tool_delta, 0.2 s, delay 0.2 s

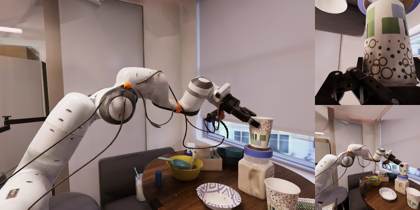R 406 119 631, 60 54 -59, 69 2 72, 75. Camera 392, 0 6 100, 100 1 0

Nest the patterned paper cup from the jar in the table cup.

R468419541486494494500
